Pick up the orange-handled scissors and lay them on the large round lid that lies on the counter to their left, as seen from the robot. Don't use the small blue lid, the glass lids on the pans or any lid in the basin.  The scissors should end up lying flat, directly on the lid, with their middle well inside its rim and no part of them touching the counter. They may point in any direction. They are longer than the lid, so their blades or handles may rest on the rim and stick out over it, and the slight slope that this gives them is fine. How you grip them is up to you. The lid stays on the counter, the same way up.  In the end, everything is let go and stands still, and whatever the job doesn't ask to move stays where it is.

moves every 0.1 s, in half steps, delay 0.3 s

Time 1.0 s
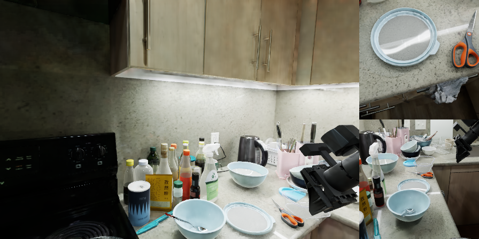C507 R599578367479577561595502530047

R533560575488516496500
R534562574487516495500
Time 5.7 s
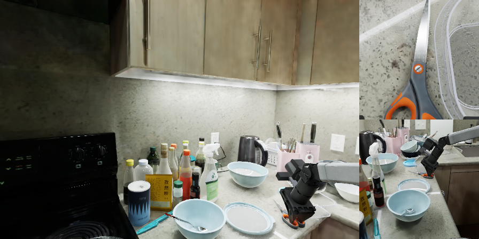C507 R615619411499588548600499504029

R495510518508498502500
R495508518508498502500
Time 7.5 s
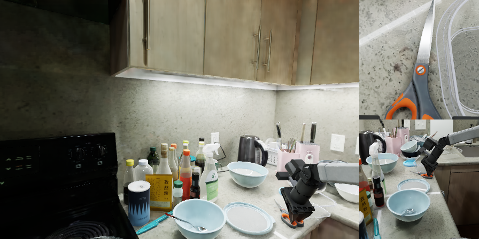C507 R614619412498587549600500504017

R486446506512498499490
R479420502514498498490
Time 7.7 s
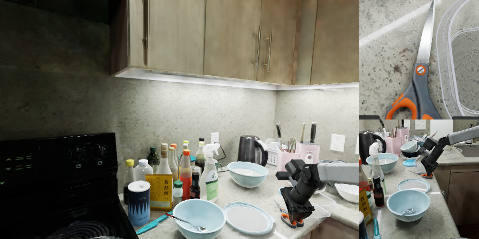C507 R614619412498587550600500504017

R471392503518498500490
R475380505518500500490
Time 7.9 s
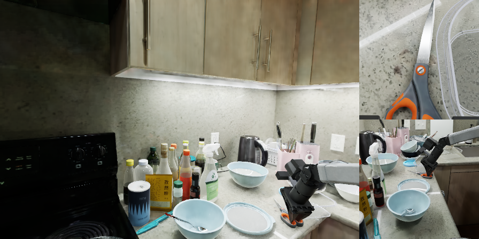C507 R614619413498586551600500504017

R470370505518498500490
R471382508518498500490
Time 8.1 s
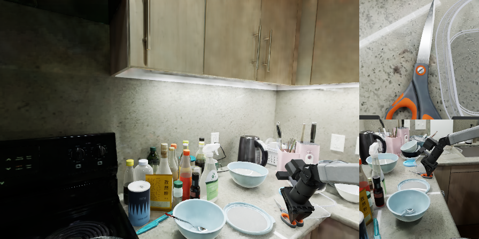C507 R615619413499586550600499504017

R478394509517498502490
R483406507517498502490
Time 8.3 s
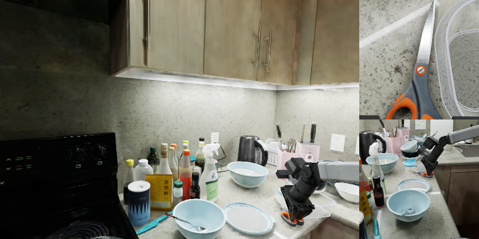C507 R614616412499586551600499503017

R485412508515498501490
R486412511517498502490
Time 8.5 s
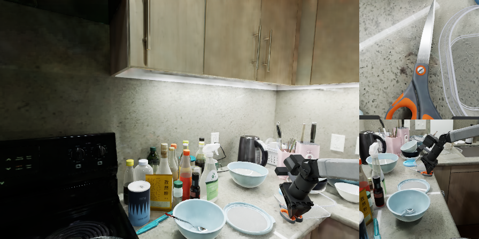C507 R613613412499586551600499504017

R486412511517498502490
R485416512517498502490
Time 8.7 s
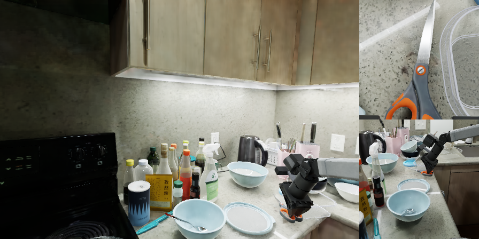C507 R613613412499586551600499504017

R486430513514498503490
R493458510511500501490
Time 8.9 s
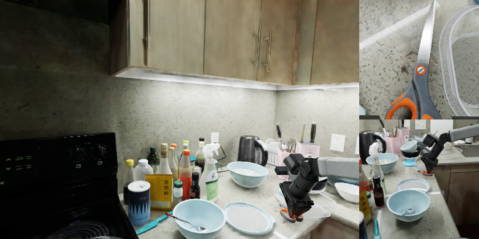C507 R613612412499586551600498504017

R499494502
R503520495
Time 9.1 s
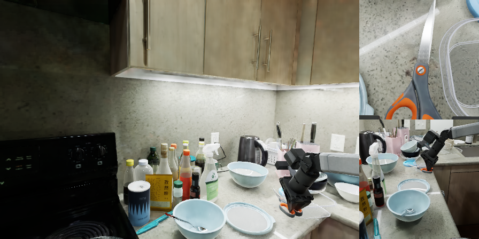C507 R611605413499583555600499504017

R503530495494500499490
R503530495494500499490
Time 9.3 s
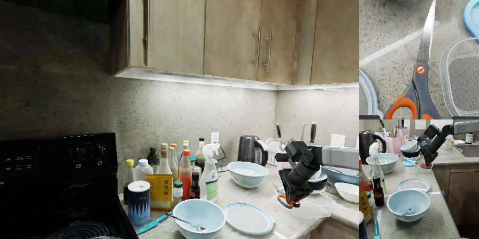C507 R610599414498580559600499504017

R503528495494500499490
R503526495494500499490
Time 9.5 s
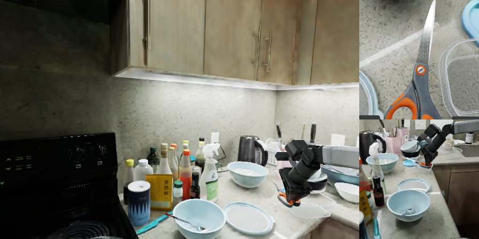C507 R611598414498580560600499504017

R501522498
R503520499
R501520498
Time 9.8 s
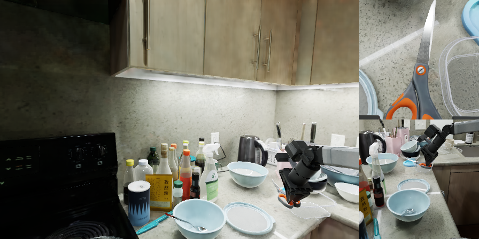C507 R611599414498581559600499504017

R501520498
R503518499
R503512499
R502504501
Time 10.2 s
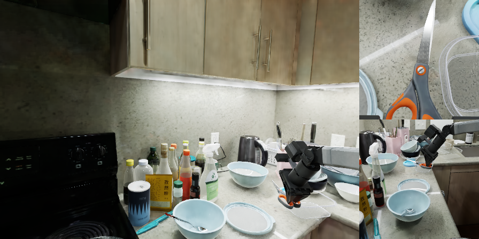C507 R611600414498581559600499504017

hold
R500496500
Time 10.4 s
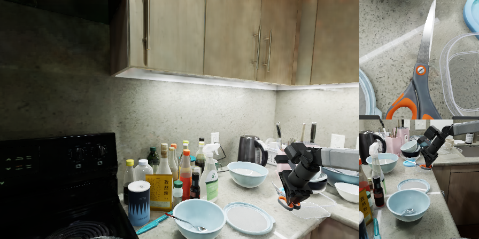C507 R611602413499582558600499504017

R500496500
R500496500
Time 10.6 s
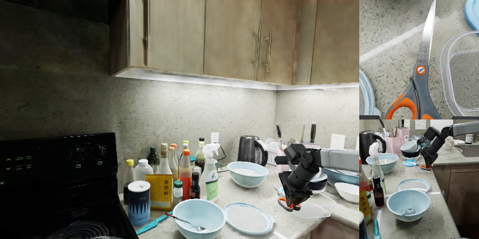C507 R611602413499582557600499504017

R500496500
R500496500
R500496500
R500496500
R500496500
R477492493500498500490
R454486485497494501490
R428484474497492501490
R406480468496490500490
R409476471497492501490
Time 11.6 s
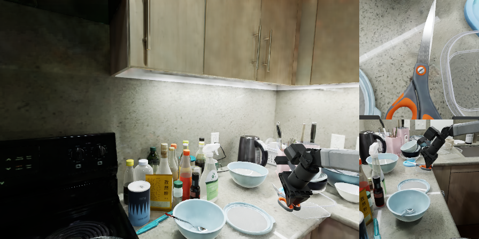C507 R610602413498582557600499504017

R415474472499494502490
R422474476500498500490
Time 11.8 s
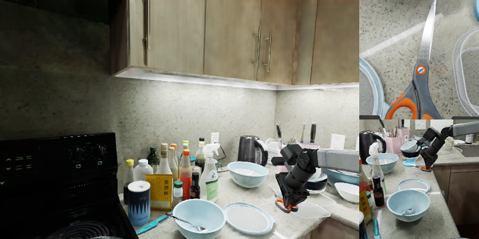C507 R605603411497583555600499507017

R435478478500500500490
R429482477500498500490
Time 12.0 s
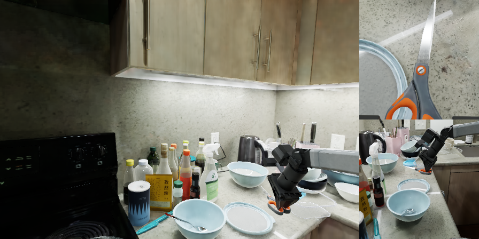C507 R596603408495584553599499512017

R422494476500496500490
R427502476497498501490
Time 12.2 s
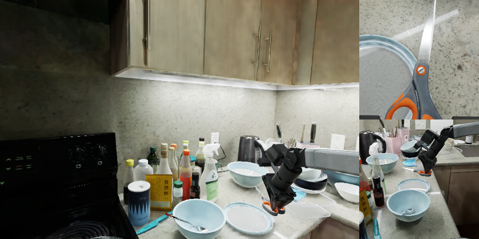C507 R590602406494585553599499514017

R433520477496498500490
R444532483
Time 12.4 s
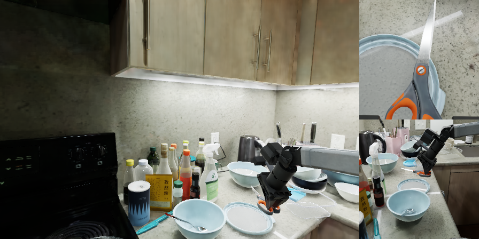C507 R585600404493585553599499515017

R458538485496500498490
R474528494
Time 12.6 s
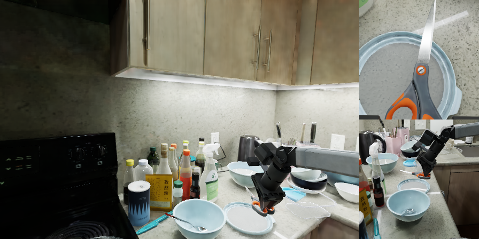C507 R578600402491585552598499518017

R487530498
R496532503
